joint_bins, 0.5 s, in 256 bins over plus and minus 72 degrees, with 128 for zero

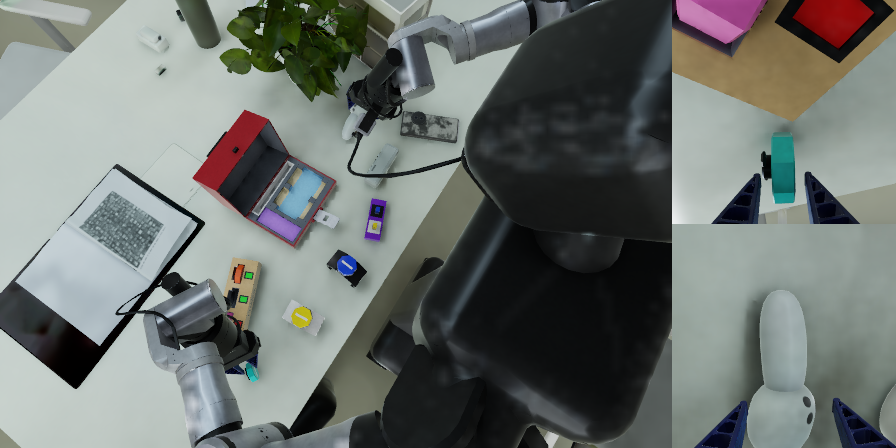R joints -37 -67 50 -105 -47 60 -138, 412 -300 71, 34 6 -94, 92 17 34, 55. L joints -43 54 -48 -76 63 98 93, 272 382 42, -36 20 -91, -49 -87 0, 30. Camera 154 190 918, 15 -22 -96, -83 -56 0

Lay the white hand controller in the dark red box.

128 137 132 142 132 120 123 134 124 130 130 125 130 134 127 73
